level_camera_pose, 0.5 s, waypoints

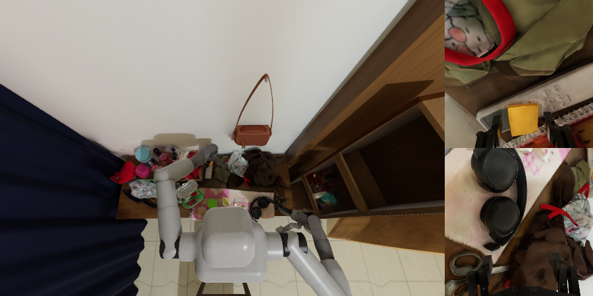R 300 1210 104, -55 71 45, -54 -71 46, 72. L -114 1286 408, -9 99 6, -50 1 -86, 51. Camera 1323, -2 93 37, 100 2 0
R575803276445571545446429546072 L471822352491599506450501414051

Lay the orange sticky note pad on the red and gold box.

R575803276446571545446429546072 L471824352491599506449500414052
